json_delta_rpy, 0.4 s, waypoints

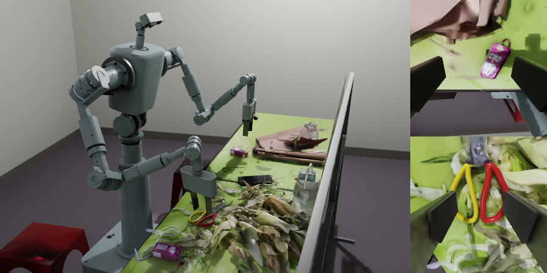R 466 -345 55, 5 14 -99, 95 -31 1, 61. L 453 424 135, -4 0 -100, 1 -100 0, 88. Camera 966 -1674 887, -32 88 -34, 94 34 0

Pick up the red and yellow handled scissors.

{"right": {"position": {"x": -3.2, "y": -2.6, "z": -36.7}, "rotation": {"roll": -0.4, "pitch": 0.1, "yaw": -0.3}, "grip": 0.51}}
